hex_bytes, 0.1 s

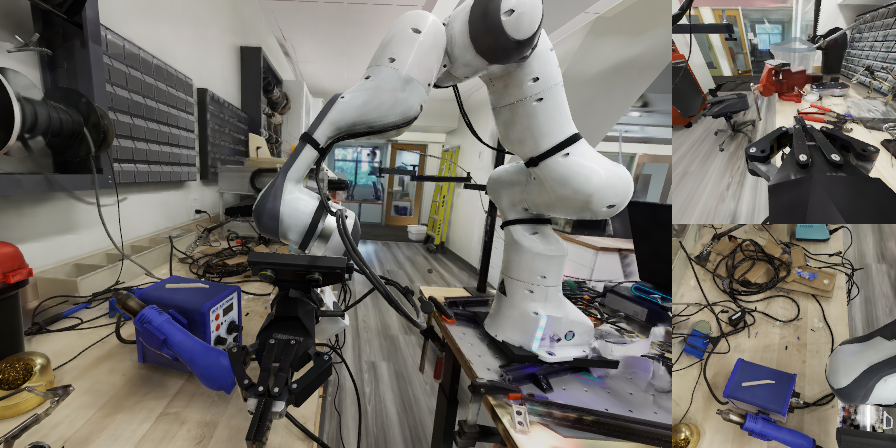R -61 247 215, -7 26 -96, -100 2 8, 4. Camera 361, 1 19 98, 100 -5 0

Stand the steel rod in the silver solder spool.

800800800800800800FFF
